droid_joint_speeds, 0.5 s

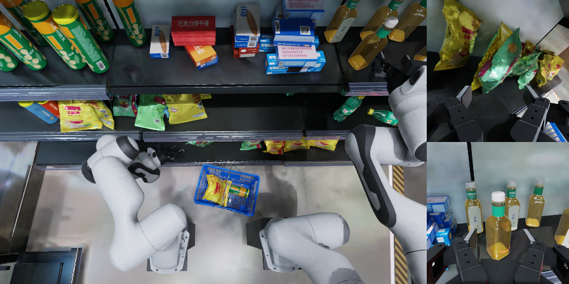R joints 8 -47 -35 -147 -34 179 -37, 466 -474 600, 95 -19 -26, -19 -98 0, 62. L joints 36 84 -9 -96 -91 118 96, 499 260 -249, 56 -76 -33, -51 -62 59, 72. Camera 0 45 1150, 36 0 -93, -1 -100 0

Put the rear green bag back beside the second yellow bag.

[0.00, 0.00, 0.00, 0.00, 0.00, 0.00, 0.00, 0.27, -0.11, 0.06, 0.07, 0.22, 0.09, -0.06, 0.34, 0.17]
